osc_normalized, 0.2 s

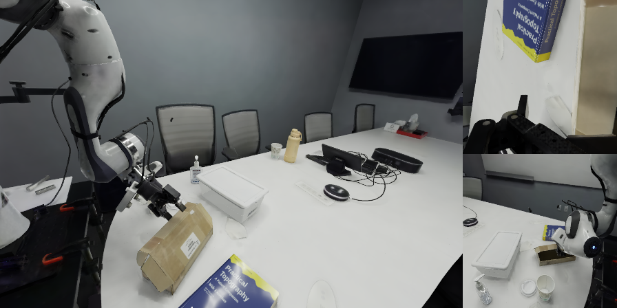R 471 -107 157, 52 -61 -60, -37 48 -80, 88. Camera 350 -624 648, 48 77 -42, 86 -50 6

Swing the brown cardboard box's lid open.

[0.064, -0.069, 0.036, 0.135, 0.120, 0.001, -1.00]
